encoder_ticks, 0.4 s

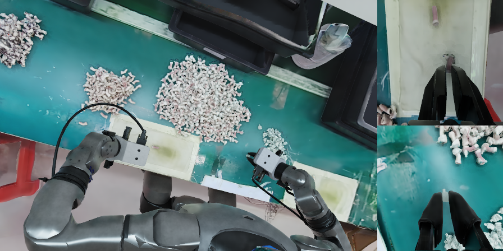R joints -8 -59 25 -43 10 53 43, 165 -112 32, 15 50 -85, 96 -28 0, 8. L joints 39 84 2 -12 -8 -13 -44, 97 243 29, 2 -42 -91, -100 0 -2, 7. Camera 162 241 735, 6 -20 -98, 27 -94 20
1962,1371,2338,1555,2158,2646,2537,8,2491,3005,2067,1906,1957,1898,1552,7

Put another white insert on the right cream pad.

1953,1369,2331,1556,2165,2634,2549,2,2441,2976,2004,1926,1991,1906,1554,0
